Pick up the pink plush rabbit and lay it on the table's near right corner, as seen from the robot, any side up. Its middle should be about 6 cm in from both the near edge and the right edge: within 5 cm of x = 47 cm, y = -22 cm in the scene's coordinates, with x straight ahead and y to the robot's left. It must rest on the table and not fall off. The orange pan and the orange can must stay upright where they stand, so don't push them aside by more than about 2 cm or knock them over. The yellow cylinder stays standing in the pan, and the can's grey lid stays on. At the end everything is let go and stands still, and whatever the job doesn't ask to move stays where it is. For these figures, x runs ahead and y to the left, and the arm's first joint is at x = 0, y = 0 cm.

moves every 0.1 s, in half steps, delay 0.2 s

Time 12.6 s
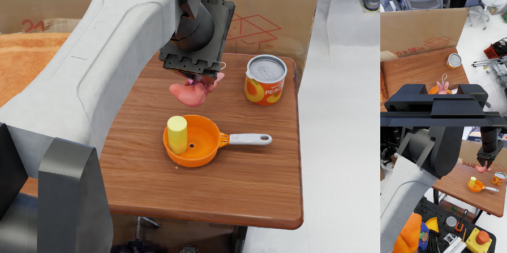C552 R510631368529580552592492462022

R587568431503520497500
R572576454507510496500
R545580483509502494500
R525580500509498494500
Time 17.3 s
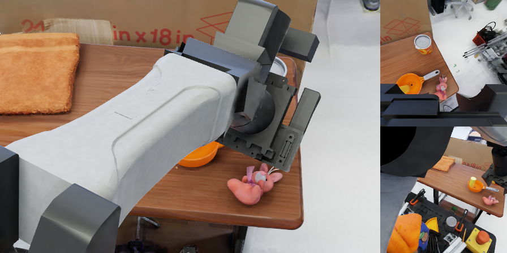C552 R526639345538579548585492447073

R489502477494502503500
R490502479494502503500
R492498483
R496490490
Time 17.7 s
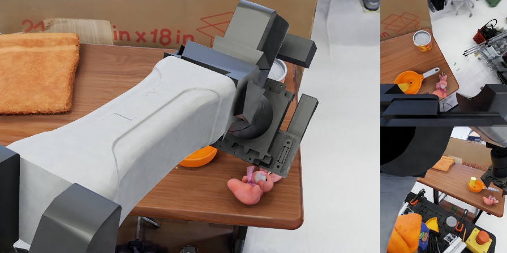C552 R525641343537581545585491447073

R499486496
R500488500
R501494501
hold
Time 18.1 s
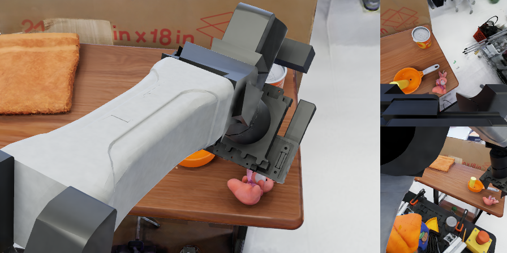C552 R524641341536582544584491447073

R500506500
R500504500
R500506500
R501504501
R501504501
R501504501
R501504501
hold
R500504500
R501504501
R501504501
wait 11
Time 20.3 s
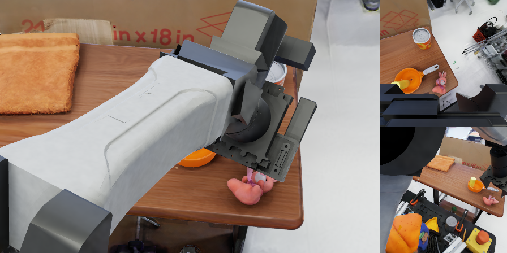C552 R524640341537582544584491447073

hold
hold
hold
hold
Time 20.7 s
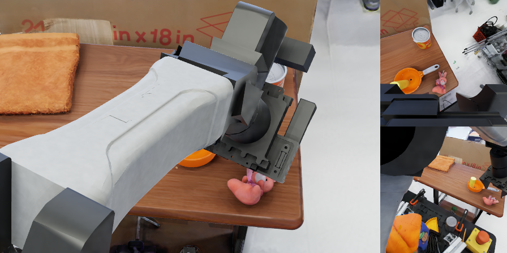C552 R524641341536582544584491447073

done
